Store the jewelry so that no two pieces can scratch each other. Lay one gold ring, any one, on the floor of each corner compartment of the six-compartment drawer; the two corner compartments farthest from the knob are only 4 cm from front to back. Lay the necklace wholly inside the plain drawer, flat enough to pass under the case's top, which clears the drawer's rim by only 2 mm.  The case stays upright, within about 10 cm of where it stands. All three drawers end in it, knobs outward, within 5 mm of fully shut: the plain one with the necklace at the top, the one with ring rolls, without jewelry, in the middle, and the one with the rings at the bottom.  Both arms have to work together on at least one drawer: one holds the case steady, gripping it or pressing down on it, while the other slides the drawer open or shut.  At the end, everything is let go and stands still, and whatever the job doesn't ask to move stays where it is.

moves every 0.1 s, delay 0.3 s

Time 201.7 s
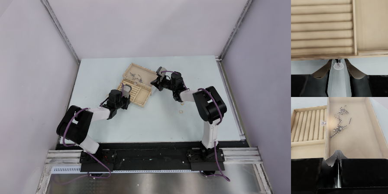C559 R500710407415518550551496586000 L463731384539558571587501451018

R500515495494498497500
R500515495495498497500
R500515495495498497500
R500515495495498497500
R500515495495498497500 L499500501
R500515495495498497500 L498501501500501500490
R500515495495498497500
R500515495495498497500
R500515495495498497500
R500515495495498497500
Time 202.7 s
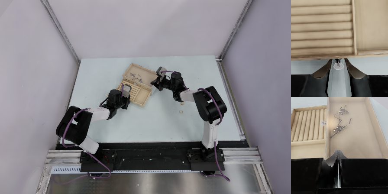C559 R500710407415518550551496586000 L463730385540558571587500451018

R500515495495498497500 L500504500503501499490
R500515495495498497500 L500506500507501497490
R500515496495498497500 L500507499506501497490
R500515495494498497500 L499507499504500499490
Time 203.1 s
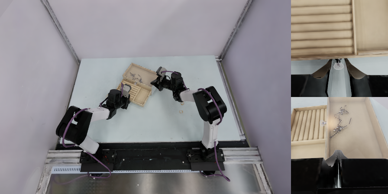C559 R500710407415518550551496586000 L463729385541557571587500451018

R500515495495498497500 L500506501
R500514495495498497500 L500506501
R500515495495498497500 L500506501
R500515496495498497500 L499506500
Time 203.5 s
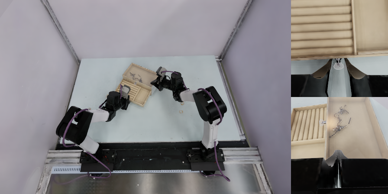C559 R500710407415518550551496586000 L463730385542552574587500450018

R500515495494498497500 L499506500
R500515495495498497500 L498505499
R500515495495498497500 L498505499
R500515495495498497500 L497504499
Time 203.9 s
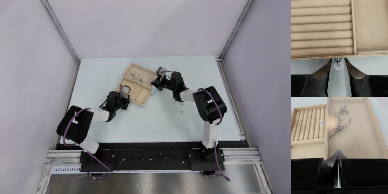C559 R500710407415518550551496586000 L463730385543551575587500450018

R500515495495498497500 L497504499
R500515495495498497500 L497504499
R500515495494498497500 L498504498
R500514495495498497500 L498504498
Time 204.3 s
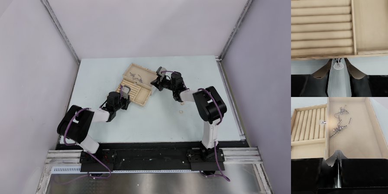C559 R500710407415518550551496586000 L463730385543551575587500450018

R500515495495498497500 L497503499
R500515495495498497500 L497503499
R500515495495498497500 L497503499
R500515495495498497500 L498503499
R500515495495498497500 L498503499
R500515495495498497500 L498502499
R500515495495498497500 L498502499
R500515495495498497500 L498502499
R500515495495498497500 L498502499
R500515496495498497500 L498502499
R500515495494498497500 L498502499
